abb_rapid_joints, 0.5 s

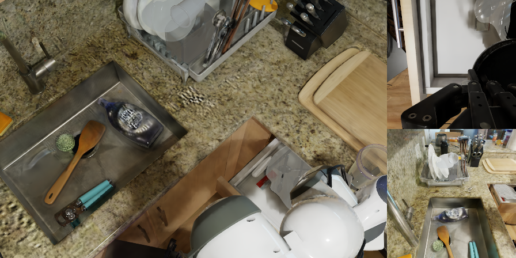R joints -26 2 -22 -147 2 148 75, 301 -334 197, 0 0 -100, 81 -58 0, 7. Camera -13 4 1319, 43 9 -90, 19 -98 0
MoveAbsJ [-26.0,1.5,-21.8,-146.6,1.8,147.8,74.8], vmax, fine, tool0;
g_MoveTo 6.9;

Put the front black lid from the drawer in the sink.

MoveAbsJ [-24.8,-1.0,-23.0,-148.0,0.2,146.7,76.9], vmax, fine, tool0;
g_MoveTo 0.1;
